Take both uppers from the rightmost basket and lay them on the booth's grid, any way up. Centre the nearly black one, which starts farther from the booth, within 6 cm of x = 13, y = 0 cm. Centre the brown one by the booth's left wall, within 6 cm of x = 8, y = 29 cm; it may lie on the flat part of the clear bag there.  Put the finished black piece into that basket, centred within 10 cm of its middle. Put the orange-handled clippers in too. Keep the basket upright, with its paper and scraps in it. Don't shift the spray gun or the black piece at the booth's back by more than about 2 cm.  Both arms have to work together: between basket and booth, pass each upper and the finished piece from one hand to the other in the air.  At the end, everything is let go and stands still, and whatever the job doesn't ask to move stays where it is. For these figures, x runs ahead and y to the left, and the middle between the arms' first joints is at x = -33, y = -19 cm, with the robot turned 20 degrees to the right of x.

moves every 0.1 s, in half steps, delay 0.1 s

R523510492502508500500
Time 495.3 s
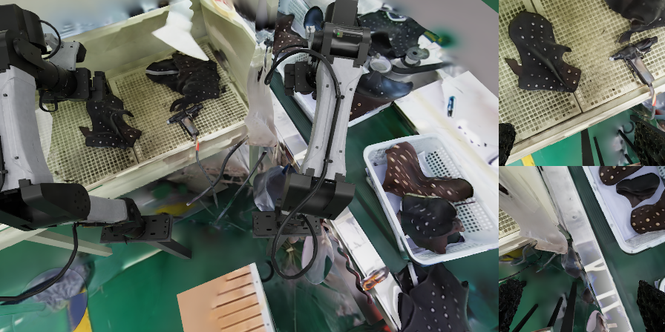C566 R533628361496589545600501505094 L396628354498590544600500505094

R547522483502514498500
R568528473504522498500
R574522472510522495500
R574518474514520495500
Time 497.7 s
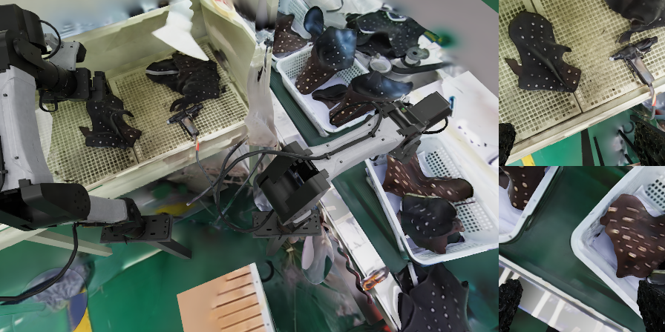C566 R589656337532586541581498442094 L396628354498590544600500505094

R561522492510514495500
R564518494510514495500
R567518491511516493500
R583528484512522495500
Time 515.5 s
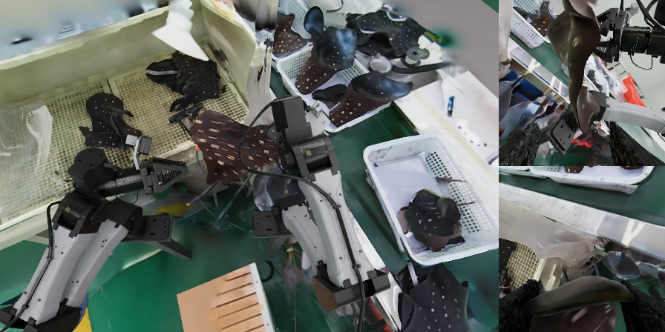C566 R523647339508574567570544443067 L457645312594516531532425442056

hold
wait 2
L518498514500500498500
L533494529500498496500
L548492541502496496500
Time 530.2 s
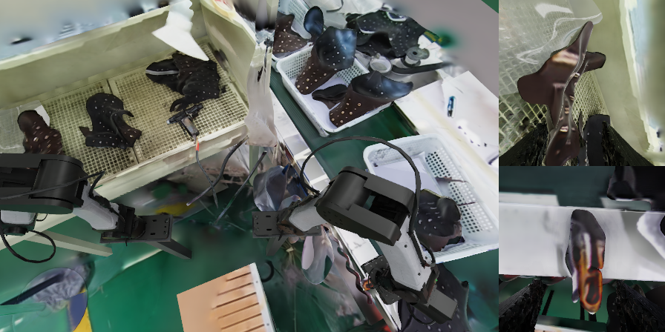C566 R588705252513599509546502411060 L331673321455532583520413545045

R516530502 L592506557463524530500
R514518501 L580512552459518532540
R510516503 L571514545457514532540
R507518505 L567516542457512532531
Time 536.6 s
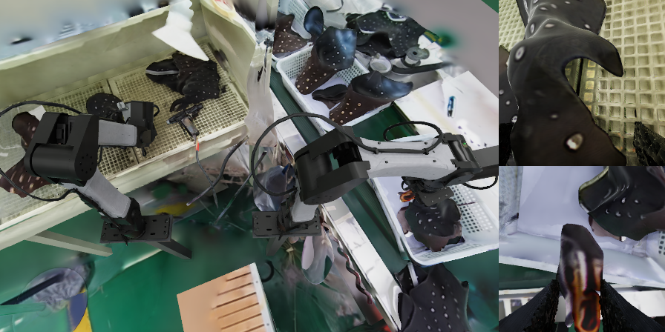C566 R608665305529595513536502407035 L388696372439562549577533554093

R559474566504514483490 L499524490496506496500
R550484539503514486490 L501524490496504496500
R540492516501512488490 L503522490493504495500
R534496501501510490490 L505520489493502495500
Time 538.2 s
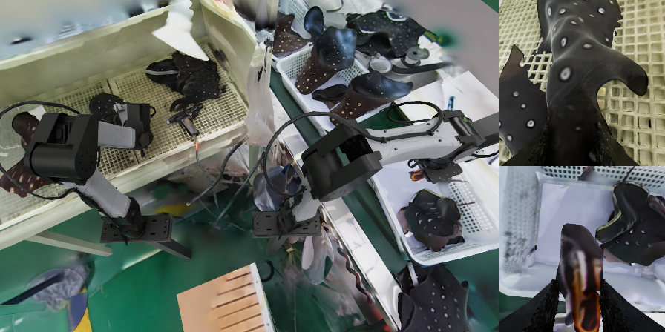C566 R617660318539591513531501405035 L385695372436559550575532558033

L518522494487510495490
L518522494487510495490
L518522494487510495490
L518522494487510495490
L518522494487510495490
L521500492487510495490
L523478490487510495490
L527458485487510495490
L526450483488508497470
L523446486490506501471
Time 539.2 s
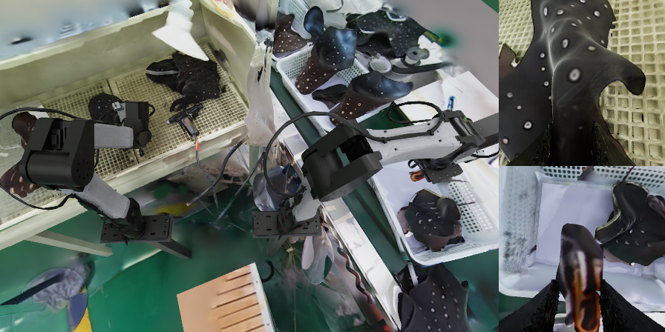C566 R617660318539591513531501405035 L386693371440562550577530555029

L513442491492504503473
L506446497499500506475
L502440504503500508476
L501436508507498509477
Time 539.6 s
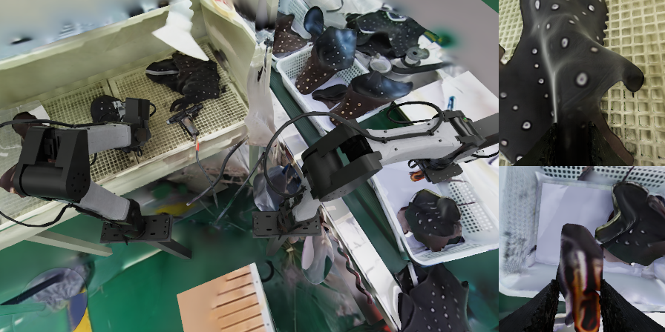C566 R617660318539591513531501405035 L389691368444568547581532550024

L499430512511498509477
L497426514513496509490
L496422519515496509490
L496416522519494510490
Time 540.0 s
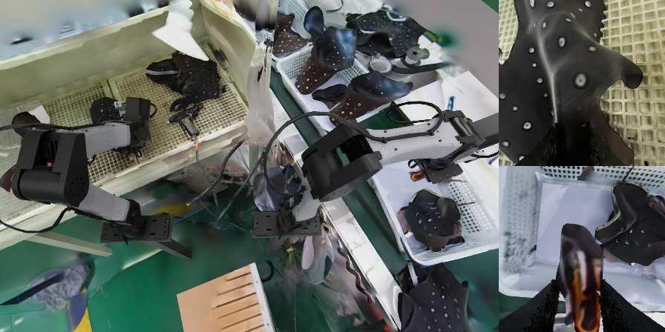C566 R617660318539591513531501405035 L390691365445571544581534547022

L494416525521494510490
L493418527523494510490
L491420531525494512490
L491422533525494512490
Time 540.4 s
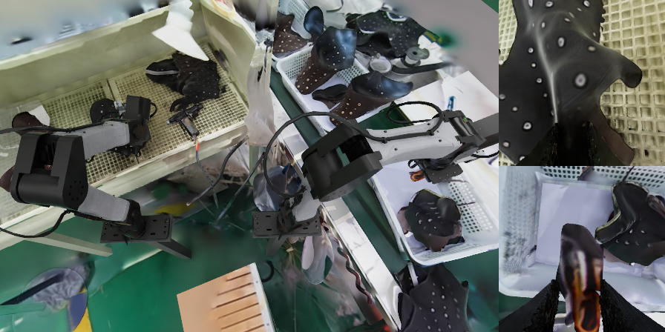C566 R617660318539591513531501405035 L391690364445572543582535546022

L491422535527494511490
L491422535527494511490
L489430531525494512490
L486448520517492512490
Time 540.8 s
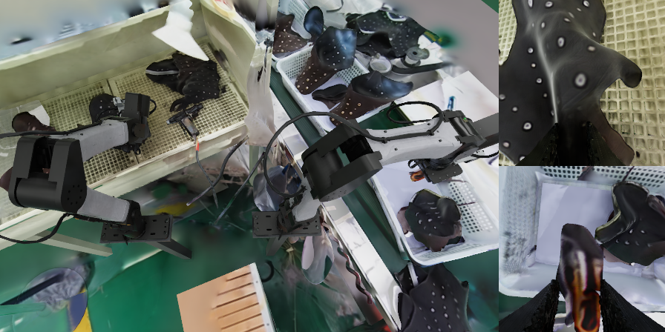C566 R617660318539591513531501405035 L392685367446570547582532547022

L485472508509492511490
L486486503505494508490
L490492503505496506490
L494494505
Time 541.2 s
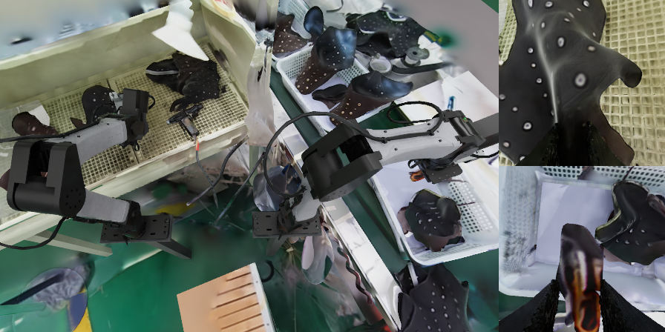C566 R617660318538591513531501405035 L390681368442565548579533551022

L498496504
hold
hold
hold
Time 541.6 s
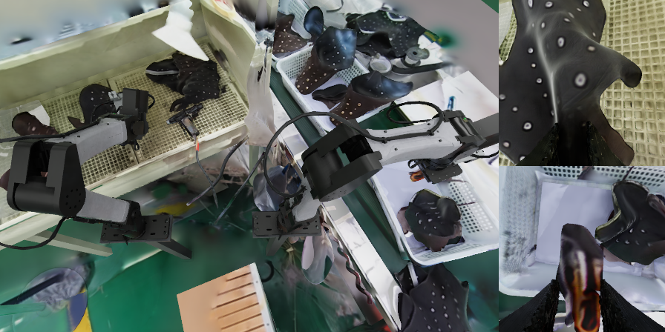C566 R617660318538591513531501405035 L390680368440564549578534552022

hold
L502504500
L502504498
L502504498
L502504498
L500504498
L488516503501504486490
L477528508505506473490
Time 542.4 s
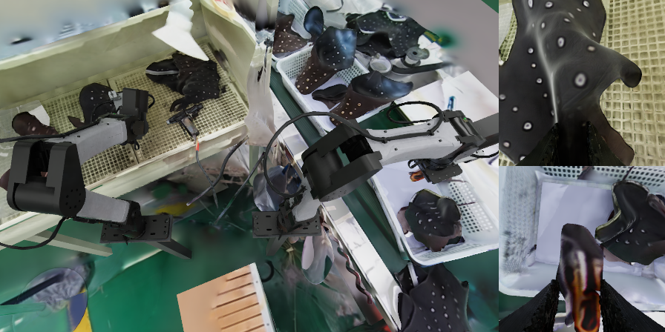C566 R617660318538591513531501405035 L390680369441563550579533552022

L467540513508508461490
L467548513508514455490
L490548517506518463490
L510548517505520473490
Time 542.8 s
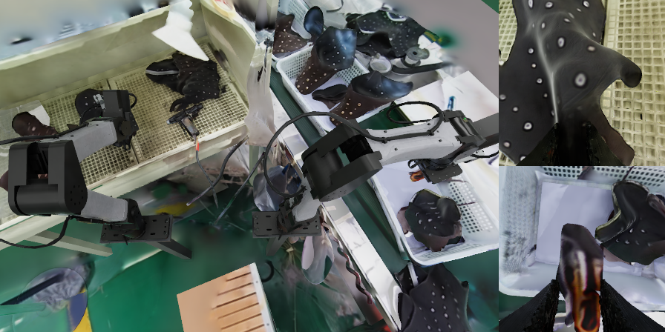C566 R617660318538591513531501405035 L382684369449570550581518557021

L522552514502518484490
L521558510499516490490
L515544505499512492490
L511528505499510494490
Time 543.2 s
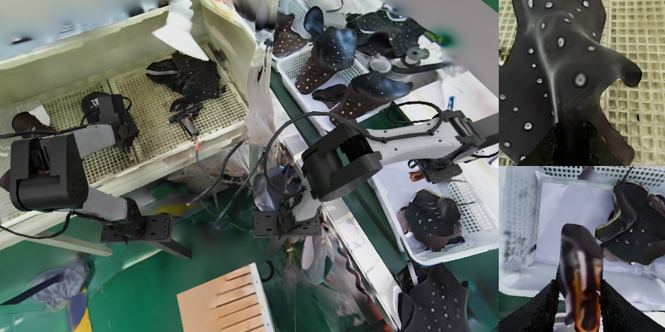C566 R617660318538591513531501405035 L383689371456572554584511553021

L509516505500510496490
L508516503498508496490
L508518501498508496540
L508520499496508496540
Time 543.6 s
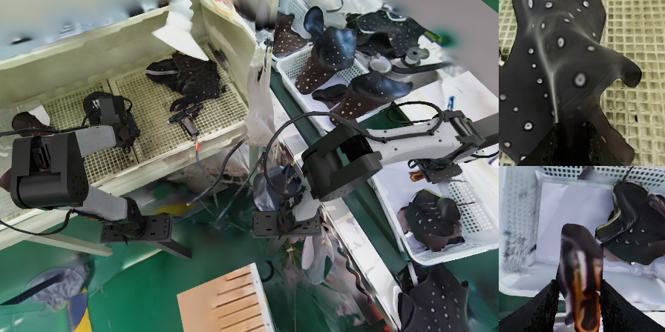C566 R617660318538591513531501405035 L383690372457571556584510553025

L508520497496508496540
L507522493494506497535
L503516492494502497530
L501508494496500498514
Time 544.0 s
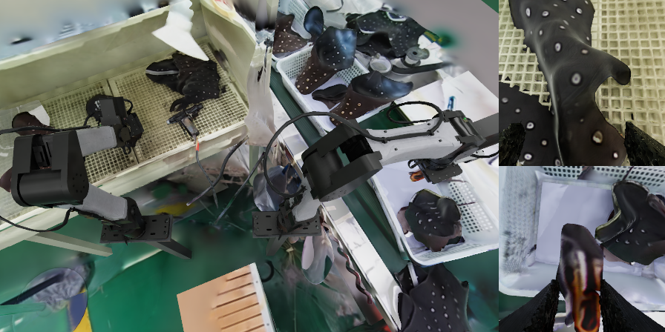C566 R617660318538591513531501405035 L384692372460572557586509550086

L500502496
L500502496
L500502496
L500502496
L500502496
L500502496
L500502496
L500484496
L501466494
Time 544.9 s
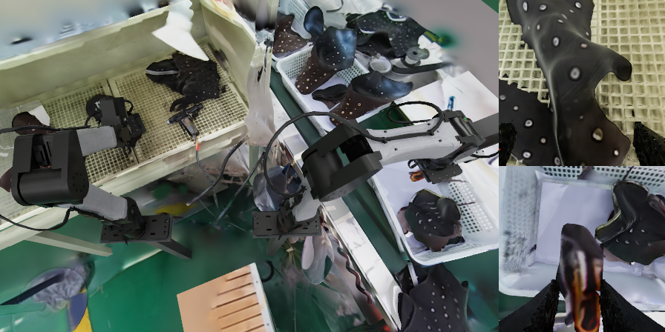C566 R617660318538591513531501405035 L384692371460573556586509549093

L509446491501498506500
L518424494503498512500
L525424493504496520500
L531438489500492524500
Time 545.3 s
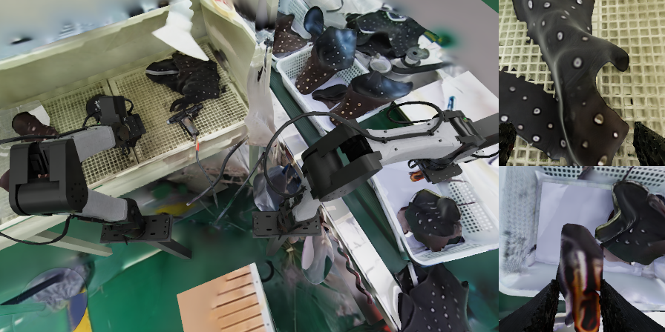C566 R617660318538591513531501405035 L386688369460574554587513548093

L524456481499488526500
L512462483500486524500
L503458488504486522500
L499456492506486519500
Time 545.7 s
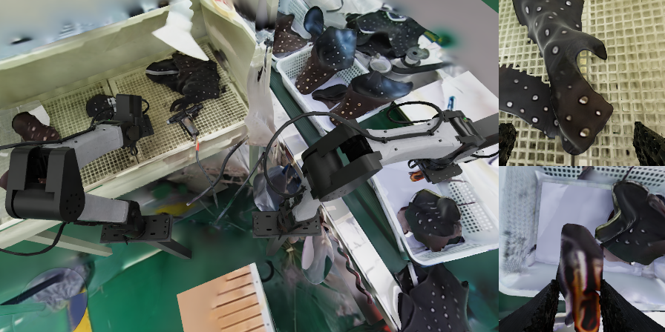C566 R617660318538591513531501405035 L392686366453572551586523546093

L502454498508488517500
L504454498510488515500
L504458498510490515500
L506460495508490515500
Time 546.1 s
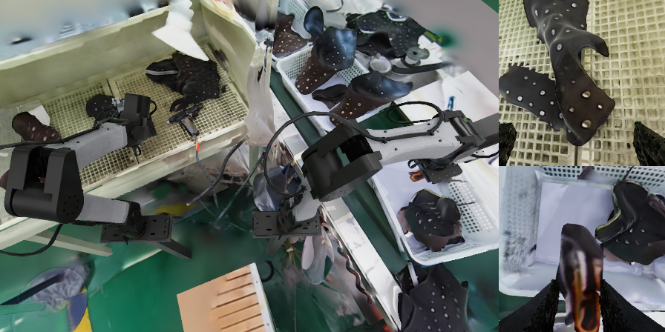C566 R617660318538591513531501405035 L394684365447570549583530547093

L502462498507490513500
L498464502509490511500
L494468503509492509500
L494472505509492507500
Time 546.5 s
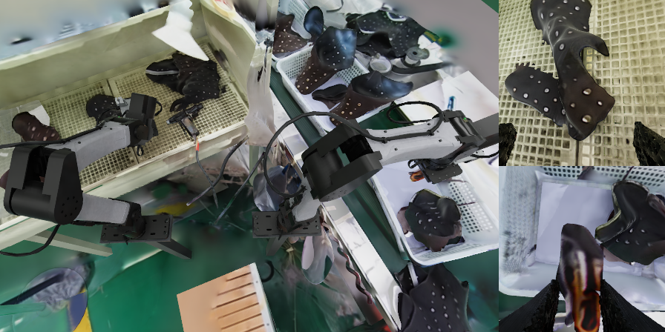C566 R617660318538591513531501405035 L395682364444568548581533549093

L496474504509494505500
L497474506509494505500
L497478506507496505500
L496482504506498503500
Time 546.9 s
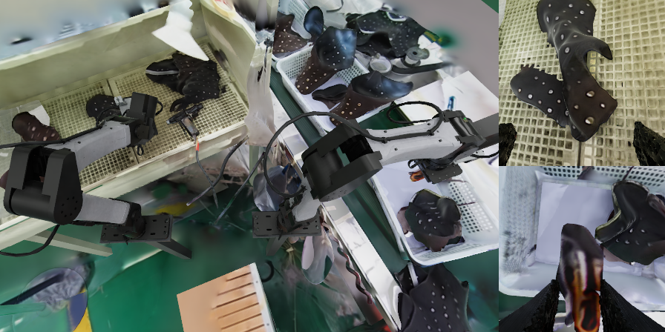C566 R617660318538591513531501405035 L395680364442566548579533551093

L498490500
L500494500
hold
hold
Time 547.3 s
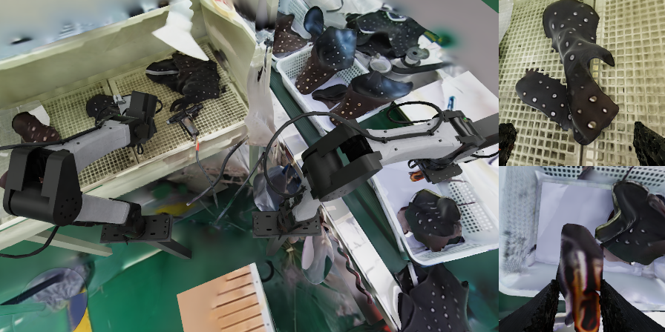C566 R617660318538591513531501405035 L395679364440564549579534552093

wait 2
L495518515498498500500
L489536529494496503500
L483554548492494505500
L478562561495494507500
L473552555501494506500
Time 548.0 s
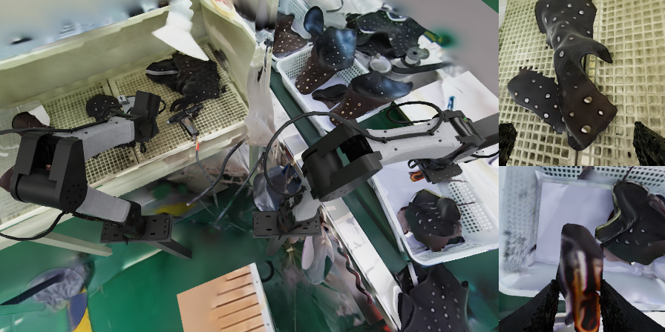C566 R617660318538591513531501405035 L394685367439565545577537551093

L474542545505496506500
L475536531505498506500
L476538521504500504500
L475544511
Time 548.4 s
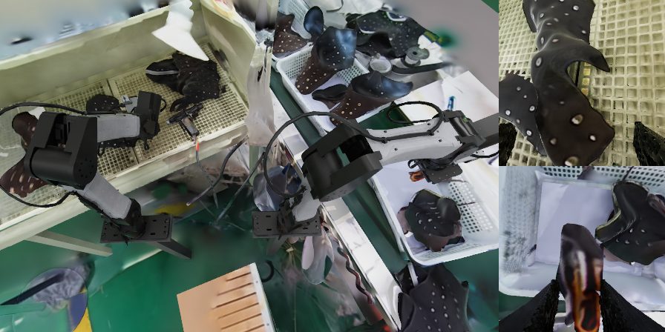C566 R617660318538591513531501405035 L391691373437564544576538554093

L474554499
L479548494
L487536495
L492522499
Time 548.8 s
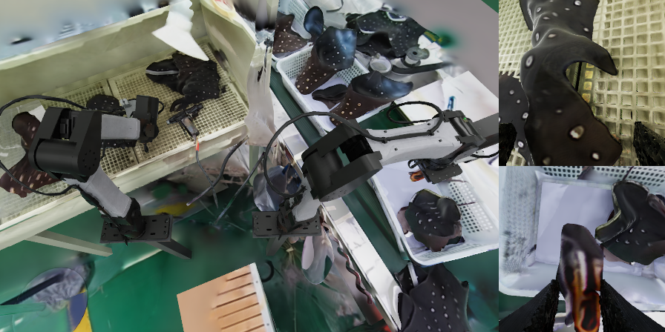C566 R617660318538591513531501405035 L389695373436563544575538555093

L494522497
L493524495494502501500
L493526493494502501500
L495524492494502501500
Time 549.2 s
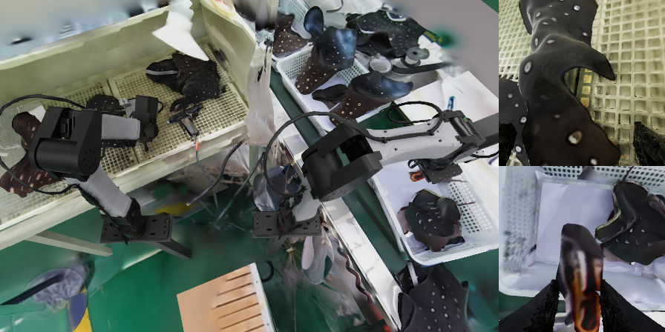C566 R617660318538591513531501405035 L388695374436562545575537555093

L497516494
L500510496496502498460
L501510494494500499460
L502508496496500498460
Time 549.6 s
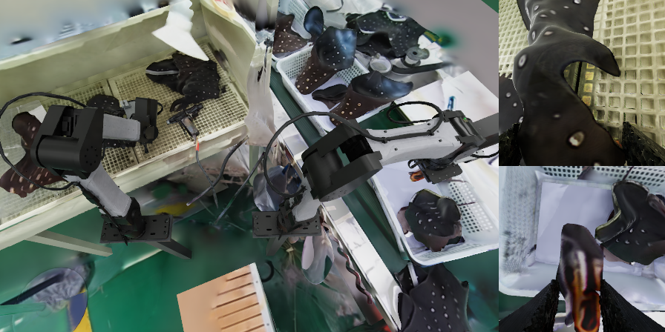C566 R617660318538591513531501405035 L387697374435562545575538554076

L504508496498500498460
L502508496498500498460
L502508496498500498460
L502506496
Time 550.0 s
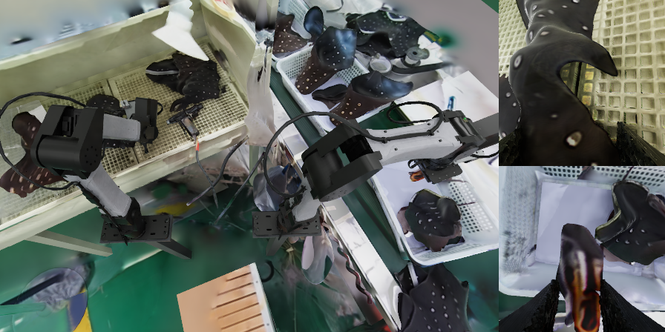C566 R617660318538591513531501405035 L387697374435562545575539554067

L502506496
L502506496
L502506496
L505484493
L509464491
L515430490
L517400488
L518384498
L517380504510500501490
